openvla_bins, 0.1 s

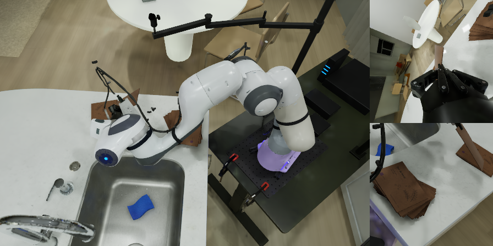R -251 -51 1069, -6 -45 89, 51 75 42, 2. Camera 1039, 1 -55 -84

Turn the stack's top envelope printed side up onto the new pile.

117 125 129 128 129 121 0
